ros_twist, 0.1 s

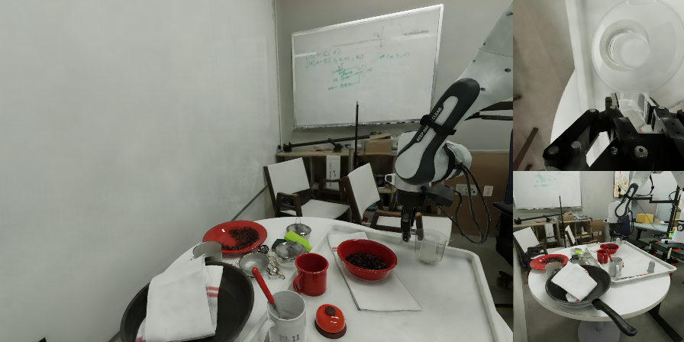R 461 -347 71, 0 0 -100, 9 100 0, 28. Camera 456 480 497, 56 -79 -24, -83 -56 -7

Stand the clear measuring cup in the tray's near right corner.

twist: {linear: {x: 0.019, y: -0.009, z: 0.002}, angular: {x: 0.00, y: 0.00, z: 0.00}}
gripper: {position: 0.005}
